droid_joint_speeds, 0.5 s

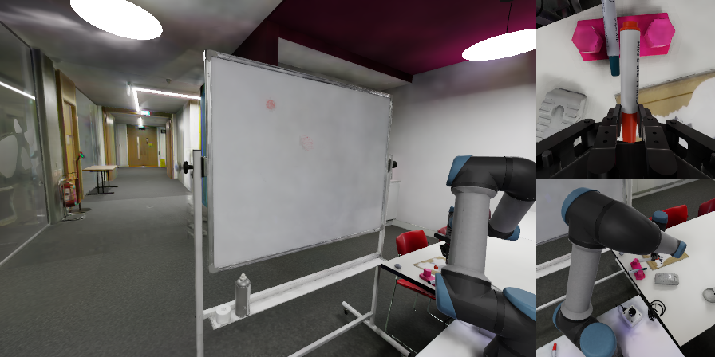R joints -248 -65 106 -131 -90 221, 339 -486 101, 0 0 -100, 94 -33 0, 17. Camera -96 881 654, 86 -49 -13, -49 -87 3

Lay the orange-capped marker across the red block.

[0.13, -0.10, 0.09, 0.01, 0.00, 0.01, 1.00]
